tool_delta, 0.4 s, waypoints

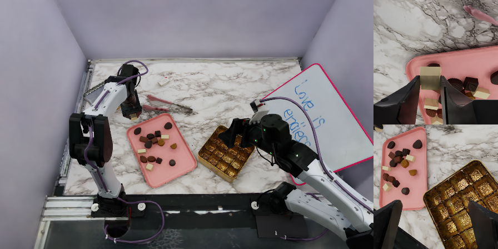R 159 744 389, -55 45 70, 82 43 37, 88. L -230 859 538, -12 95 29, 95 3 30, 26. Camera 953, 0 87 50, 100 0 0

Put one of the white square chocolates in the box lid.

R500500500 L620400549495503507489
